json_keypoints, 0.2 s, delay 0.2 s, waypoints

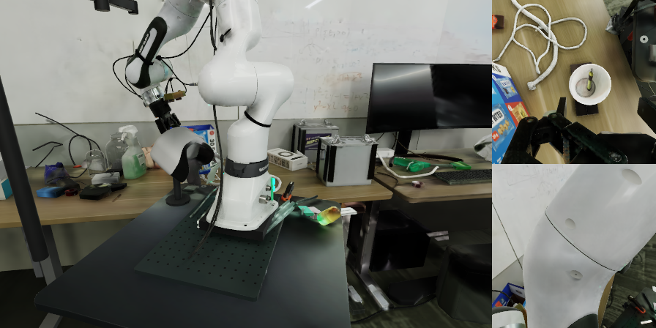R 286 400 240, 6 -43 -90, -99 -15 0, 88. Camera -705 -222 525, 90 29 -33, 31 -95 0
{"arm": {"points": [278.3, 451.1, 348.6, 339.5, 407.8, 240.4, 232.5, 391.7, 240.4]}}

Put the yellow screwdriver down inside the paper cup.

{"arm": {"points": [279.9, 451.4, 348.5, 340.6, 409.3, 239.6, 233.6, 393.5, 239.7]}}
